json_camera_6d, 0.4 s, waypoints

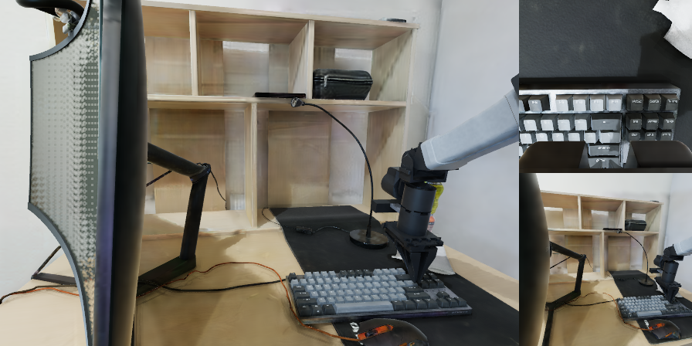R 339 224 539, -1 96 29, 100 -1 7, 7. Camera 369, 1 -99 -16
{"arm": {"position": [0.339, 0.224, 0.539], "rotation": [-0.071, -0.290, 0.954, 0.997, -0.006, 0.072], "gripper": 0.007}}

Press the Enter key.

{"arm": {"position": [0.361, 0.159, 0.491], "rotation": [-0.068, -0.460, 0.885, 0.997, -0.008, 0.073], "gripper": 0.074}}
